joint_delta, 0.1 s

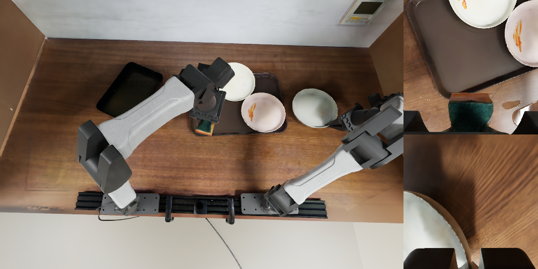R joints -52 131 100 -56 -25 4, 302 -521 33, 36 21 -91, -75 -51 -42, 3. L joints -45 103 94 -63 -4 -27, 257 -22 173, 27 -17 -95, -31 -95 8, 40. Camera -31 1 808, 35 -1 -94, 0 -100 1

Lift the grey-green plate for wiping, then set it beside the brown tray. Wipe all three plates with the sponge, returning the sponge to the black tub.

R500522501498488495497 L500500500500500500496
